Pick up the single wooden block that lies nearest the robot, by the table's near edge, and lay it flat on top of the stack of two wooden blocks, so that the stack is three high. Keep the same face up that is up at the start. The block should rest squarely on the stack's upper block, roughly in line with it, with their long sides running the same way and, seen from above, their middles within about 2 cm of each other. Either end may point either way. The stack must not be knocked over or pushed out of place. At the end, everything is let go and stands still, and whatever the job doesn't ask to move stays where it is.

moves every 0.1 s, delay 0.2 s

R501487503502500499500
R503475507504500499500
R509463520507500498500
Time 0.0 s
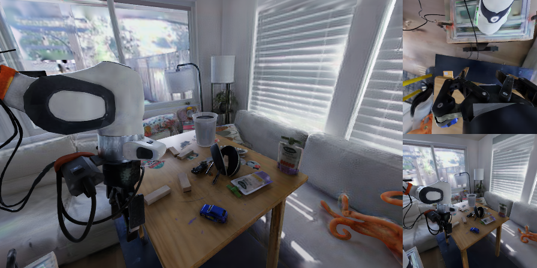C523 R454589316492597476430512571088e372483260

R513455531509500498500
R515460540509500498500
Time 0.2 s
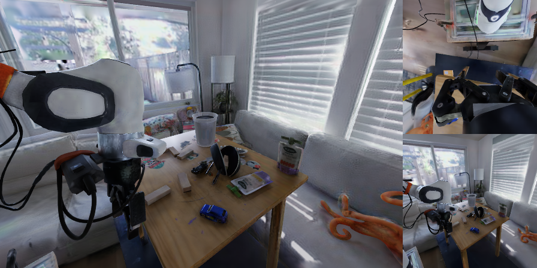C523 R455586318494597478431512571088e371484259

R516468544509499499500
R513478539507499500500
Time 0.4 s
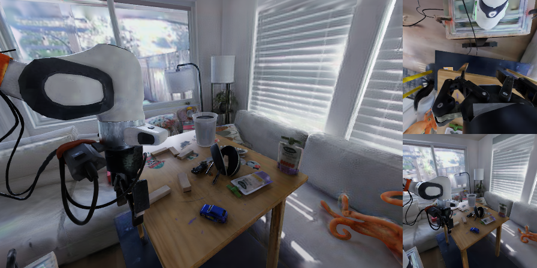C523 R458578325497599485431509572088e371484259

R514489538506500501500
R515495536505500501500
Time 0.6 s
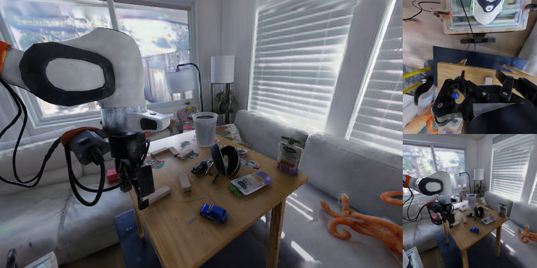C523 R460575329498599488431507572088e373483259

R514499533504500500500
R513499530504500500500
